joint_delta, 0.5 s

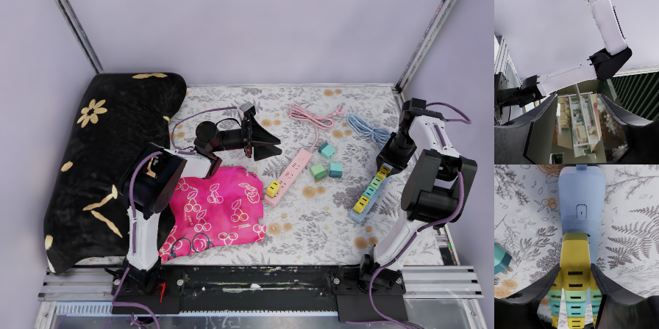R joints -17 105 79 -57 4 21, 322 -402 85, 12 -10 -99, -62 -78 0, 27. L joints -29 117 60 76 58 -110, 312 -53 243, 2 -99 15, 4 15 99, 43. Camera -178 19 964, 51 1 -86, 0 -100 -1

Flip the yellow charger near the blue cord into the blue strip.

R502524472519503501485 L500500500500500500501
